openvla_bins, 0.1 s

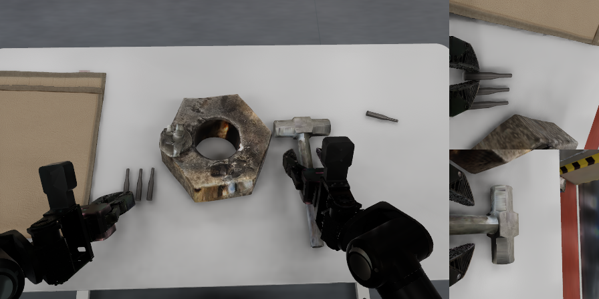R 181 4 930, -7 -48 87, 100 -2 7, 54. L -214 100 881, 22 -24 95, 96 -13 -26, 13. Camera 864, 2 -42 -91

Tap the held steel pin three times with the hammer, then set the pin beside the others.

128 127 127 129 128 128 150 128 128 127 129 128 128 77
